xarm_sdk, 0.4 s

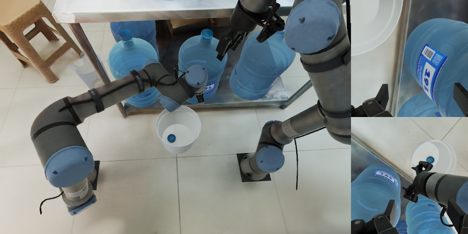R 283 -223 711, 2 13 -99, -65 76 9, 68. L 339 -167 398, 39 -15 -91, 92 17 36, 84. Camera -167 -26 1181, 43 -2 -90, -5 -100 0
right.set_servo_cartesian([283.3, -222.5, 711.4, 174.9, 5.9, -139.8])
right.set_gripper_position(664)
left.set_servo_cartesian([338.9, -166.7, 398.3, 158.4, 12.0, 96.1])
left.set_gripper_position(811)

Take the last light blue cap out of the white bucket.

right.set_servo_cartesian([283.3, -222.8, 711.6, 174.9, 5.9, -139.8])
right.set_gripper_position(656)
left.set_servo_cartesian([236.3, -115.6, 287.3, 174.9, -12.1, 85.5])
left.set_gripper_position(812)
